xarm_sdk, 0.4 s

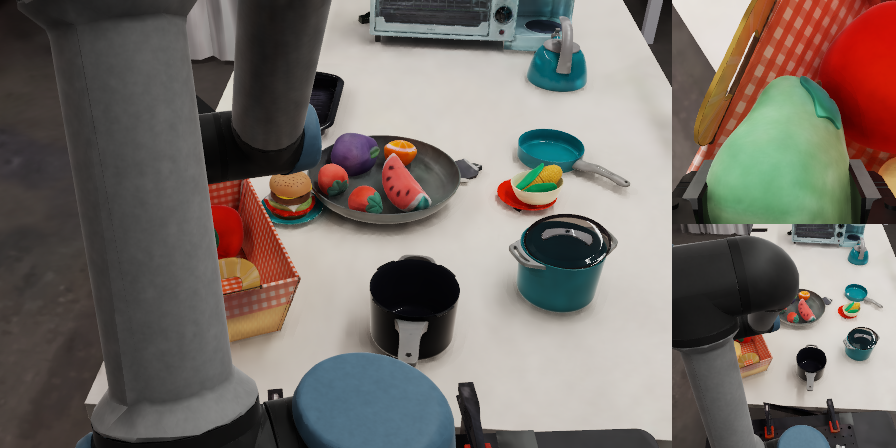R 476 368 123, 43 14 -89, -45 -83 -34, 48. Camera -405 -55 737, 80 17 -57, 20 -98 0
arm.set_servo_cartesian([475.7, 368.1, 123.3, -158.9, -16.8, -34.7])
arm.set_gripper_position(480)

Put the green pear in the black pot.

arm.set_servo_cartesian([462.7, 290.5, 194.8, -161.9, -14.7, -33.3])
arm.set_gripper_position(76)
